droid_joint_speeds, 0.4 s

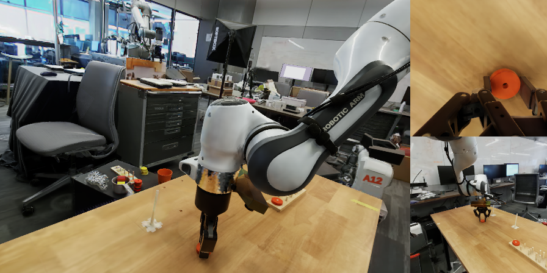R joints 1 52 24 -96 -31 142 -3, 611 261 14, 0 0 -100, -70 71 -1, 36. Camera 355 609 419, 62 -72 -31, -72 -68 14

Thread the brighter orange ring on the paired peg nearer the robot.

[-0.11, -0.20, 0.08, -0.14, 0.05, -0.07, -0.05, 0.99]
